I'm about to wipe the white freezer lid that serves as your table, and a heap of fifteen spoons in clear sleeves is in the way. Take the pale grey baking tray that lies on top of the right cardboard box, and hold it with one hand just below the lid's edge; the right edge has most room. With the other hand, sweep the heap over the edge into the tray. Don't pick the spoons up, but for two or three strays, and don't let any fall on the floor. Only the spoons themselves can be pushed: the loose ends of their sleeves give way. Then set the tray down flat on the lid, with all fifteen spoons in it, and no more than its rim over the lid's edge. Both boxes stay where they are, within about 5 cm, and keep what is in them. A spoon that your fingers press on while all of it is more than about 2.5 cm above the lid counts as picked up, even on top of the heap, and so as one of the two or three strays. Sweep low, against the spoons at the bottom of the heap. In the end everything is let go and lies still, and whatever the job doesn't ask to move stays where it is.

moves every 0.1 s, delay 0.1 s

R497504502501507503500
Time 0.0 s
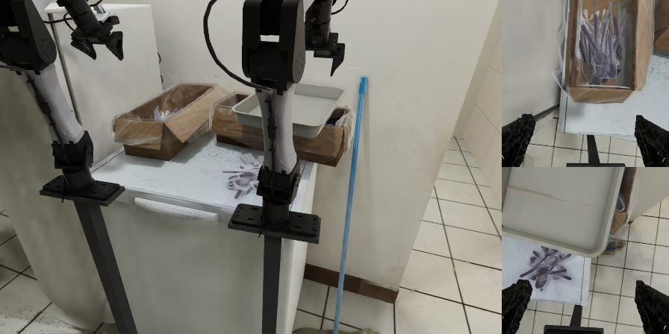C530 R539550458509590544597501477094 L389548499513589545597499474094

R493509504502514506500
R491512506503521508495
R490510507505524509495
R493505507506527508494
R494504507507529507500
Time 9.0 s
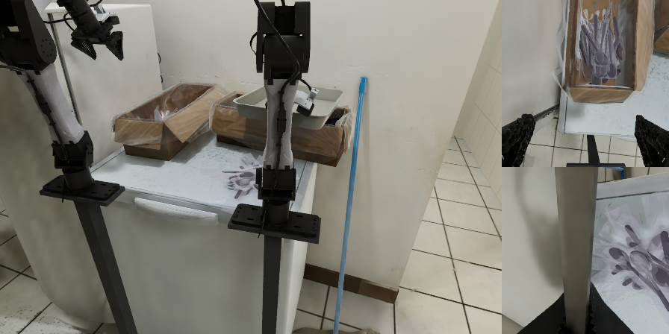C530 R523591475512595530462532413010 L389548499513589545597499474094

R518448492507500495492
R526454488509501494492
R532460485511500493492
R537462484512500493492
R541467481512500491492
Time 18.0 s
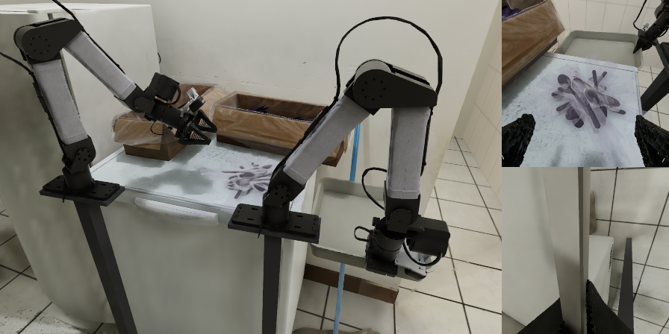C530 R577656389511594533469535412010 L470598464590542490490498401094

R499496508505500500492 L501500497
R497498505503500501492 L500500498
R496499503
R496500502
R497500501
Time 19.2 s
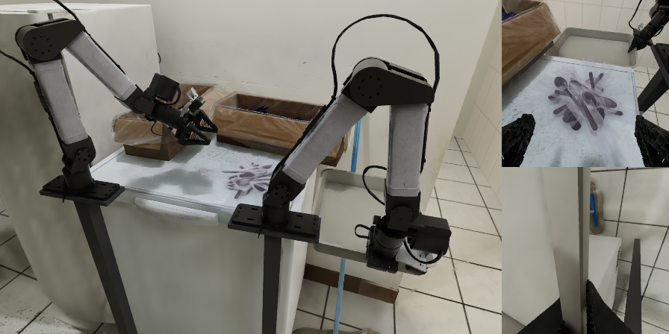C530 R577654391512592538469540413010 L470598463591541487487498401094

R491501503 L506539502
R493501502 L508540502
R495500501 L510532505504499497500
R497501500498498497492 L512527507505499496500
R501501499498498497492 L509516507505498496500
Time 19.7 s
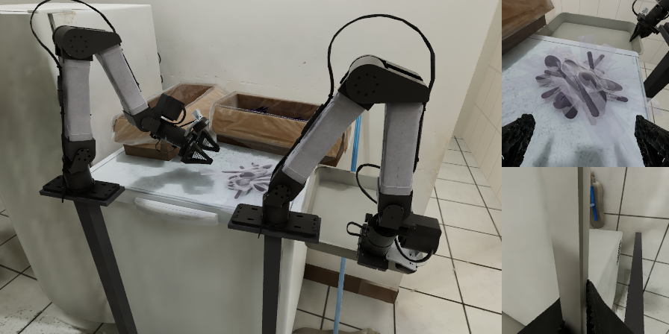C530 R571654393509592539468539414010 L471615462589544484486493401094

R504501499498498496492 L509512508505498496500
R504501499498498496492 L508510509505497496500
R503501499498498496492 L507515508503497498500
R502502499498498497492 L506514507502497499500
R501502499498498497492 L507510508503497499500
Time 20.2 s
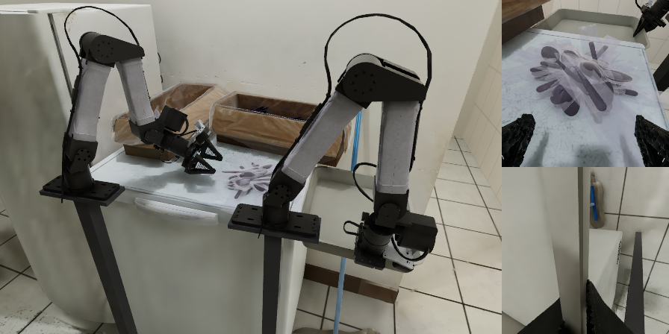C530 R571653393510592538468540414010 L473623462589542485485495401094

R500503500498498498492 L507507509503497498500
R499503500498498498492 L507507509503497499500
R498503500498498499492 L508507509503497499500
R497503500 L508507510503497499500
R497503500 L508506510503497499500
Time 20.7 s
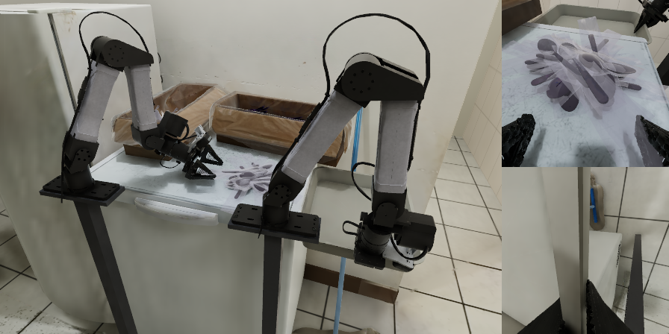C530 R571653393511592538469540414010 L473627462590542484485496401094

R497503500 L507503510502497499500
R497504500 L507500510502497499500
R497504500 L507499510502497499500
R497504500 L506500509502497499500
R497503500 L505501509502497500500
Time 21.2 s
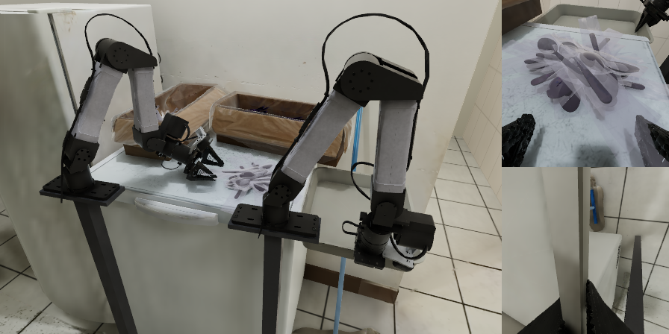C530 R571653393512592538469540413010 L474627462590541485485497401094

R497503500 L504501507502497500500
R497503500 L503501505
R497503500 L501501502
R497503500
R497503500
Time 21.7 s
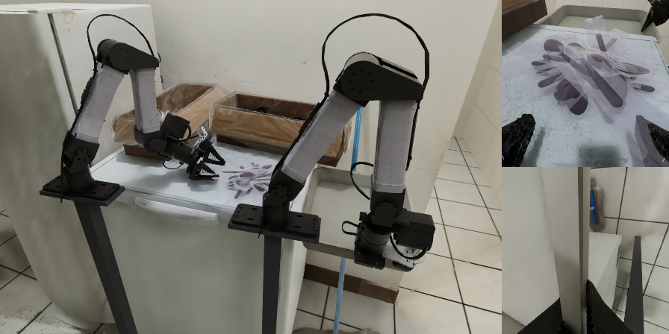C530 R571653393513592537470540413010 L475628464590541488487499401094

R497503500
R497502500
R497502500
R497502500
R497502500
R497502500
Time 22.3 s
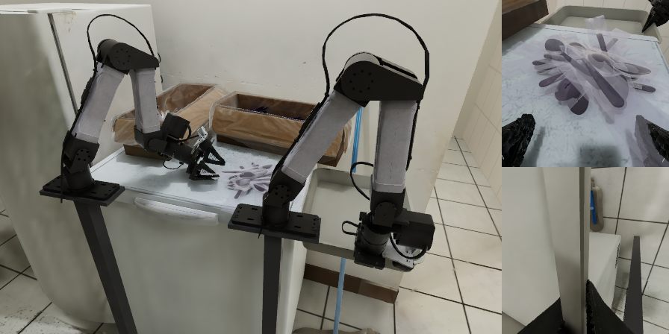C530 R571653393512592537470539413009 L475628464590541488488499401094

R497501500
R497501500
R497500500
R498500500
R497500500
R498500501
R498500501
R498500500
R498500500
R497500501 L506511499
R496500501 L511522498
R496500501 L516532497
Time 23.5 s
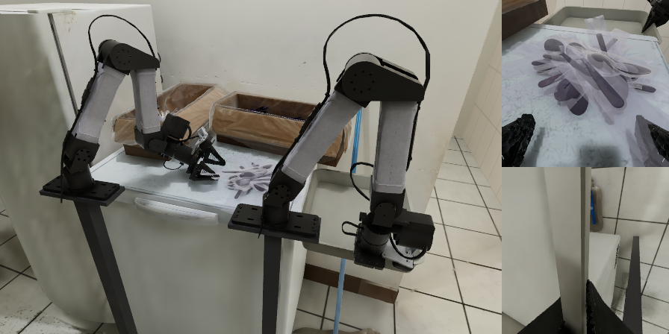C530 R571654393512592537470539413009 L476629464590541487487499401094

R495500501 L518532500
R495500501 L524521501501503499500
R495500502 L524523497498506503500
R496500501 L526523494498508506500
R496500501 L526524490498510508500
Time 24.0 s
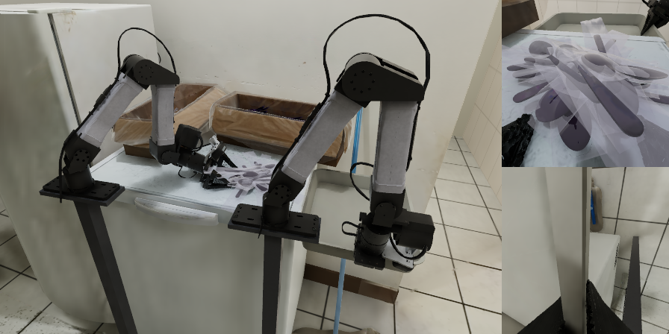C530 R571654393512592536470538413009 L487634463592534483481501402094

R497500501 L526525487498508510500
R497500501 L525526486498505511500
R497500501 L525527486498503511500
R497500501 L526526488498501510500
R496499501 L527526491498499510500
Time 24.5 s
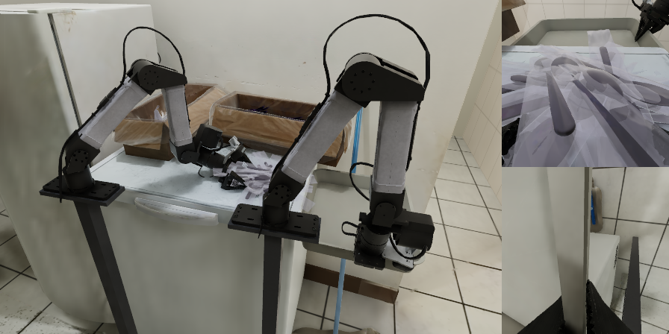C530 R571654393513592536471538412009 L502634459590534474471502404094

R496499501 L527526493498498510500
R497499501 L528526494498498510500
R497499501 L529526495499497511500
R496499502 L529527496499497511500
R497499502 L528527495499497511500
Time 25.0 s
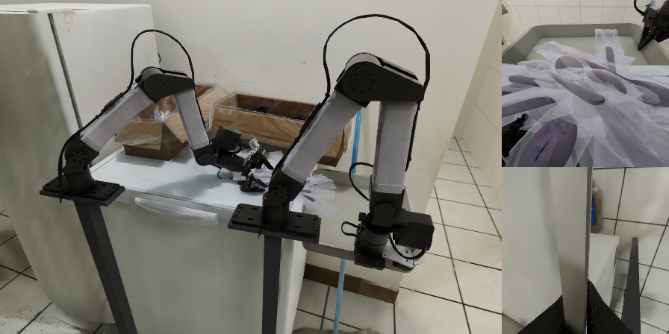C530 R571654393513592536471538412009 L518634455590533472469502405094

R497499502 L528528495498498511500
R497499501 L528528495498498511500
R496499501 L528529495497497511500
R496499502 L527529494497497511500
R497499502 L527530494497497512500
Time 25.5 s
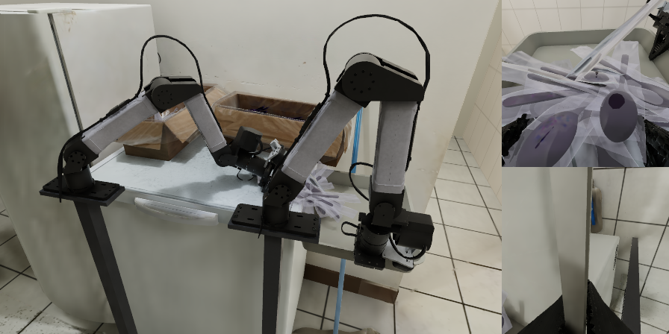C530 R571654393513592536471538412009 L534633453590533472469504405094

R497499502 L527530494497498512500
R496499501 L527531493497497512500
R497499501 L527532492497497512500
R497499502 L526532491497496512500
R497499502 L526532490497495512500
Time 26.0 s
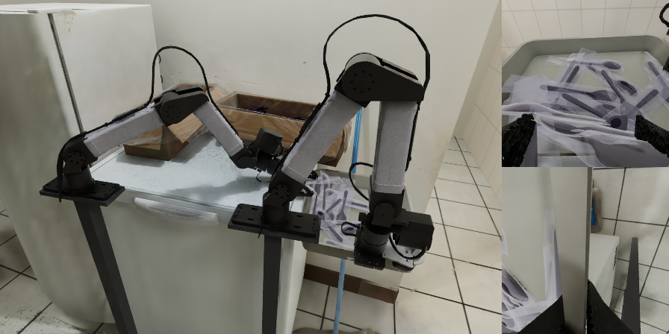C530 R571654392513592536471538412009 L549633449590533471468504405094

R497499502 L526530490497492512500
R497499502 L527529491497489511500
R497499502 L527527492497487510500
R497499502 L527526492498485510500
R497499502 L523515496498486510500
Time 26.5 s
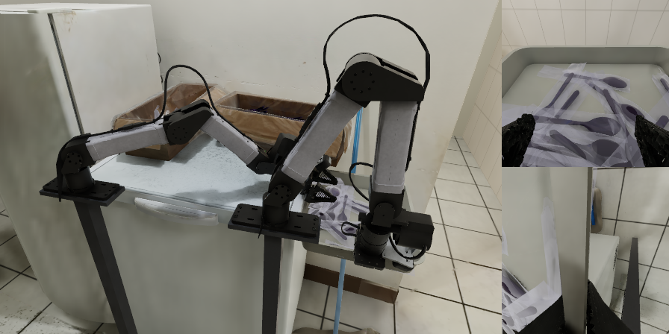C530 R571654392513592536471538412009 L564634442591533476474502403094

R497499502 L520504499498486509500
R497499502 L509489505499489511500
R497499502 L500479509500492513500
R497499502 L494488511500494513500
R497499502 L485475511502496517500
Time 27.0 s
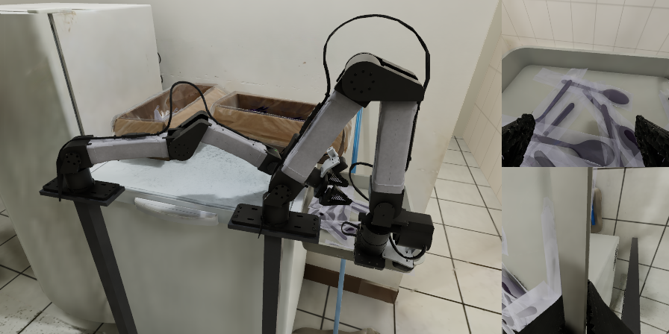C530 R571654392513592536471538412009 L570634438590541484483499401094

R497499502 L480454513503496518500
R497499502 L474438515504497520500
R497499502 L470432516506498519500
R497499502 L474452515505498515500
R497499502 L469465517505498512500
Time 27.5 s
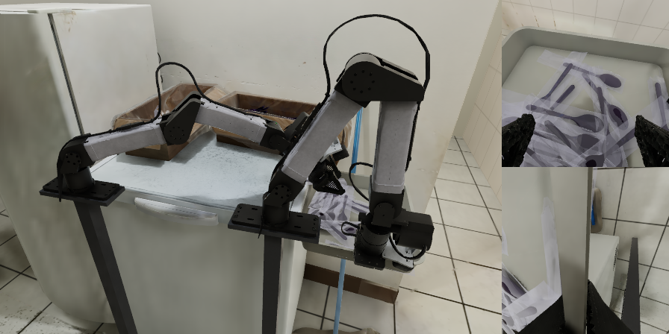C530 R571654392513592536471538412009 L564623439579559486485496401094

R497499502 L464472520504498509500
R497499502 L459467522503498507500
R497499502 L474460521504499502500
R497499502 L477450521504499496500
R497499502 L472453518504500495500
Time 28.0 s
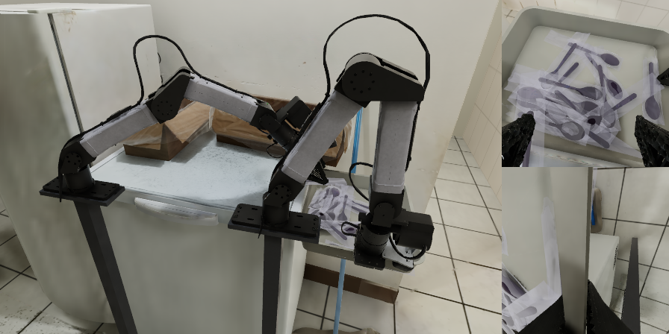C530 R571654392513592536471538412009 L552617442572568487487495401094

R497499502 L461458517503500497500
R497499502 L463456517503500493500
R497499502 L464456517503501491500
R497499502 L463460515503501490500
R497499502 L476465511502502491500
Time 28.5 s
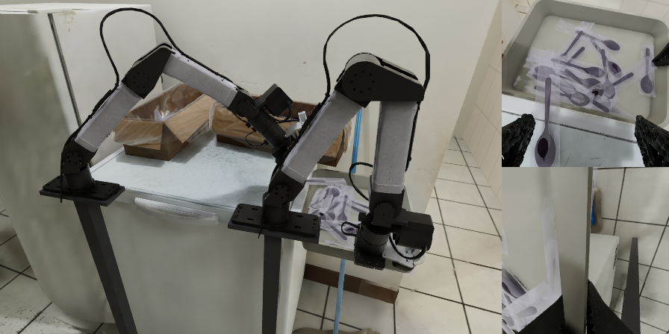C530 R571654392513592536471538412009 L535612447570570490489496401094

R497499502 L475467510502502491500
R497499502 L471469510502503491500
R497499502 L460471510502503492500
R497499502 L472469510502502492500
R497499502 L473467510502502491500
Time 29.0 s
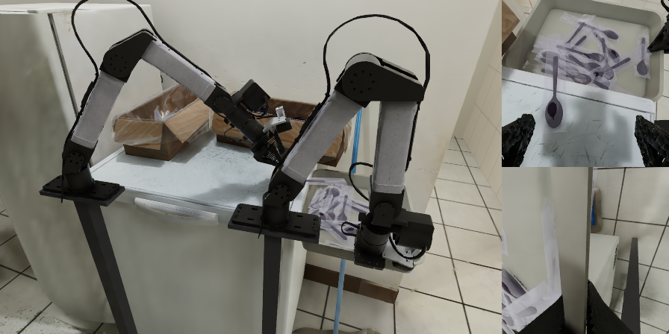C530 R571654392513592536471538412009 L520609450571569490490496401094

R497499502 L470470508502503491500
R497499502 L459475508502503492500
R497499502 L470475509502503493500
R497499502 L471474509502503492500
R497499502 L469475507502503492500
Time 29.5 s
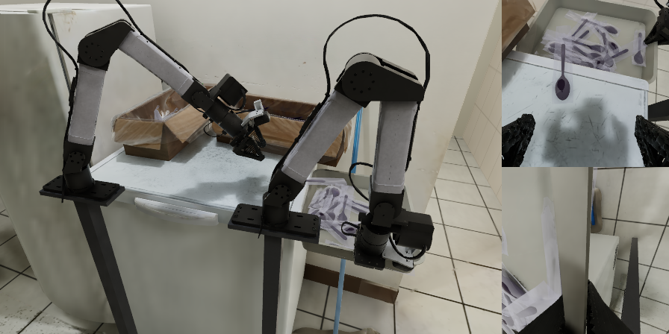C530 R571654392513592536471538412009 L507605453574566490490496401094

R497499502 L458479506502503493500
R497499502 L469478506502503494500
R497499502 L470477506502504493500
R497499502 L467479506502504493500
R497499502 L457484505502504495500
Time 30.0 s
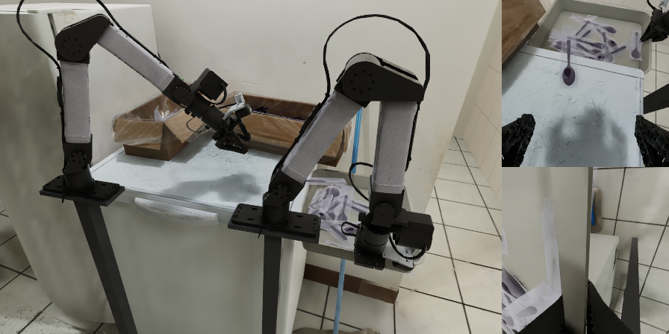C530 R571654392513592536471538412009 L494601456576564490490496401094

R497499502 L466483504502503495500
R497499502 L472483502502504495500
R497499502 L474488499501504496500
R497499502 L473492499501504498500
R497499502 L475492499500504498500
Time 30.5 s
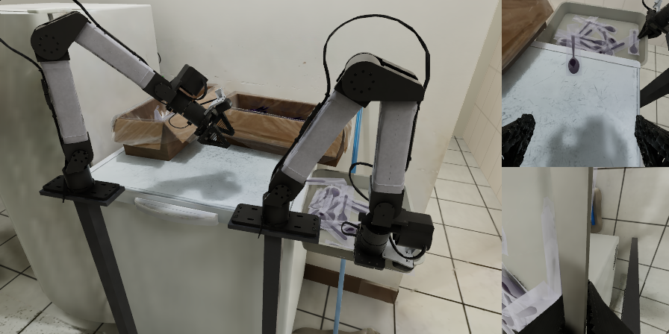C530 R571654392513592536471538412009 L483598458579561491490498401094

R497499502 L479492498500504498500
R497499502 L480495496500503499500
R497499502 L481497495499503501500
R497499502 L482497495499503501500
R497499502 L482497496499503501500
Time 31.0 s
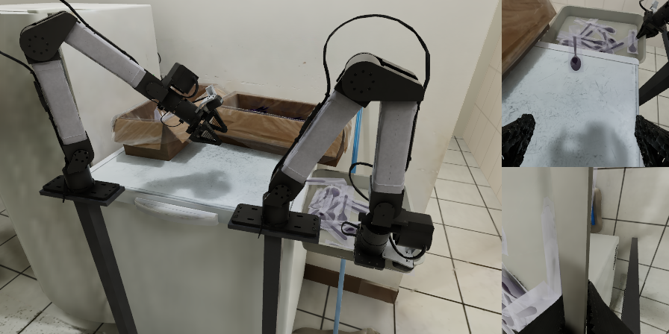C530 R571654392513592536471538412009 L478596460581559491490499401094

R497499502 L481498496499503501500
R497499502 L483499495499503501500
R497499502 L487499494499503501500
R497499502 L489499493499503501500
R497499502 L490500494499503501500
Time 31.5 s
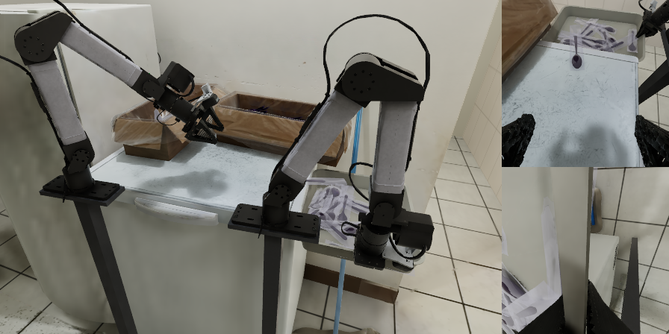C530 R571654392513592536471538412009 L475596460581558491489499401094

R497499502 L490500494499503501500
R497499502 L490499494
R497499502 L492499495
R497499502 L495499496
R497499502 L497501498
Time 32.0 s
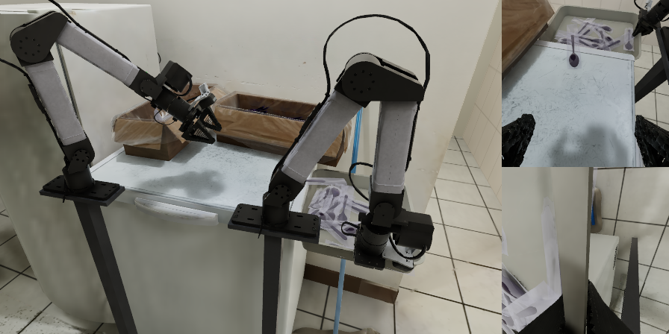C530 R571654392513592536471538412009 L473595459580558489487499401094

R497499502 L499502499
R497499502
R497499502
R497499502
R497499502
R497499502 L514507502499500498491
R497499502 L527513503499501496491
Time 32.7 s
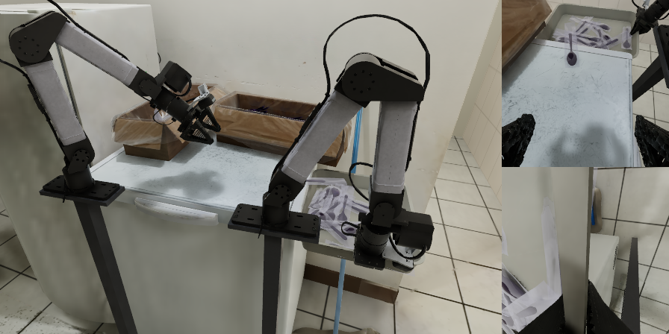C530 R571654392513592536471538412009 L473595459580559488486498401092

R497499502 L538518505499502494494
R497499502 L546517507499502492490
R497499502 L553508509501503489490
R497499502 L557499511502502486495
R497499502 L558499511502502485490
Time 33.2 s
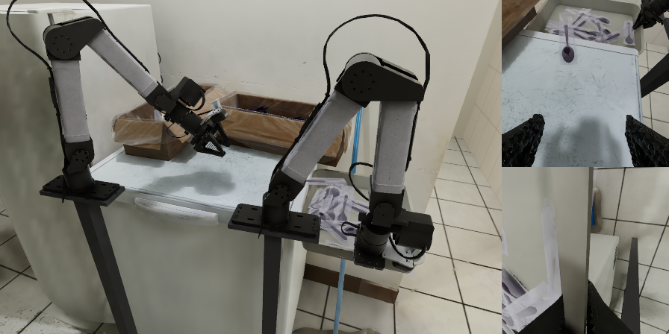C530 R571654392513592536471538412009 L482607459579559484484494401077

R497499502 L557502509501503485490
R497499502 L555504508501503487494
R497499502 L554506508501503487491
R497499502 L554506507501502487491
R497499502 L551507506500502488495
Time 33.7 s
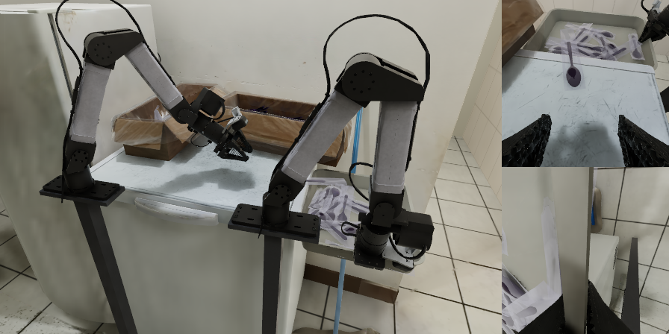C530 R571654392513592536471538412009 L499614462584551481480496402062

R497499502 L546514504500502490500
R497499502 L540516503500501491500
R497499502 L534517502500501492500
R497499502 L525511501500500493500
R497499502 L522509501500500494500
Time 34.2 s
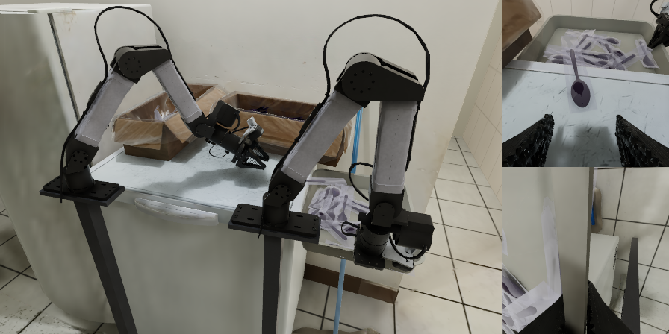C530 R571654392513592536471538412009 L511622464586546478477497403059

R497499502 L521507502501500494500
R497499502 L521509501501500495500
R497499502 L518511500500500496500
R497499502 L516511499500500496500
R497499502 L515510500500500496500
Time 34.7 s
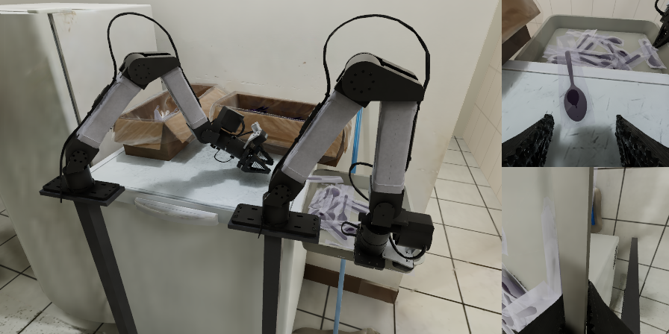C530 R571654392513593536471538412009 L515626464587545478477497403059

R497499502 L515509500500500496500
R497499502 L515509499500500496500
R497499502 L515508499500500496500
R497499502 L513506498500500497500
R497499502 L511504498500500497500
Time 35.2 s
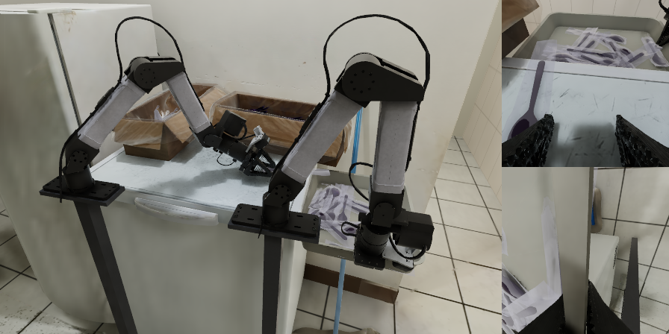C530 R571654392513593536471538412009 L517629465587544478477497403059

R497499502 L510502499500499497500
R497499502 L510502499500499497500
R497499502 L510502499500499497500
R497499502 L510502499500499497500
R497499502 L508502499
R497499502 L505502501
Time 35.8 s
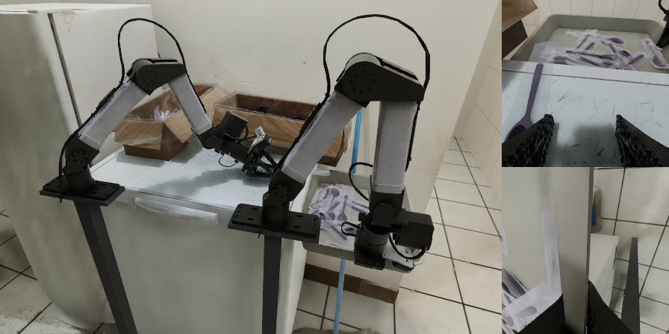C530 R571654392513593536471538412009 L518629464588543478476497403059

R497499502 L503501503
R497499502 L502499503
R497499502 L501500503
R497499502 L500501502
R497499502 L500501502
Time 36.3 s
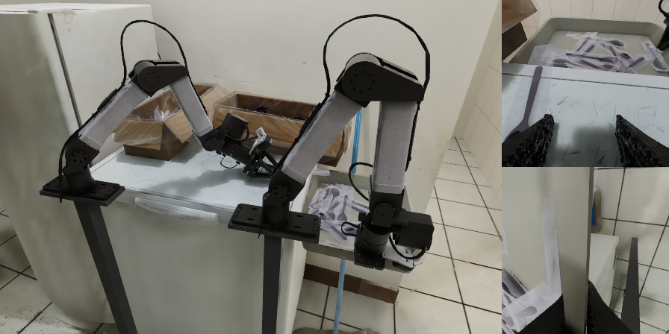C530 R571654392513593536471538412009 L519629464588541478477498403059

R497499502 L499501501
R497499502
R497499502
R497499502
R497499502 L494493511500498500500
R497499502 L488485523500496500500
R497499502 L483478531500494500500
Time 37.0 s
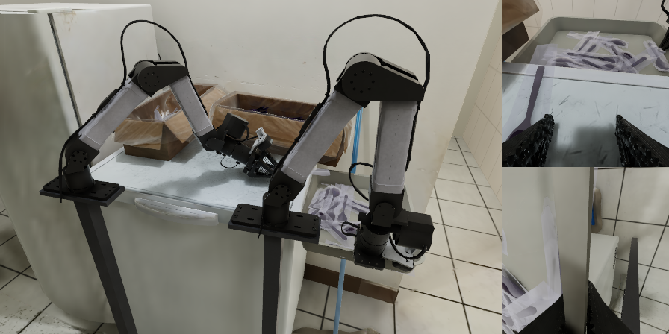C530 R571654392513593536471538412009 L519629465588542479478498403059

R497499502 L479471537500492500500
R497499502 L480476533500494500500
R497499502 L484482524500496500500
R497499502 L488492512
R497499502 L489499505
